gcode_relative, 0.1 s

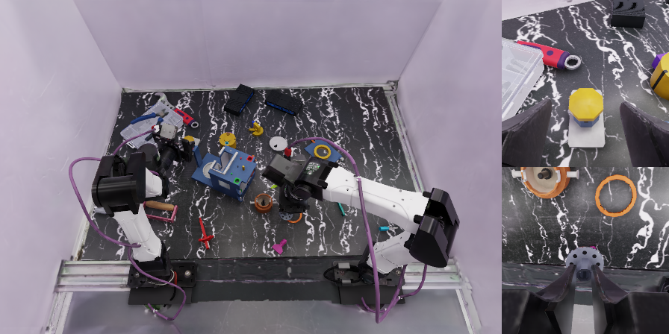R 157 -65 139, 30 8 -95, -2 -100 -9, 15. L 442 276 82, 93 -34 -12, -34 -94 -1, 66. Camera -178 29 962, 50 1 -87, -1 -100 -1

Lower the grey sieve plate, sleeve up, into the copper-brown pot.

T1 G91 G1 X6.6 Y6.5 Z0.1 A0.1 B0.1 C-3.7 S0.0
T2 G91 G1 X0.0 Y0.0 Z0.0 A0.0 B0.0 C0.0 S66.1
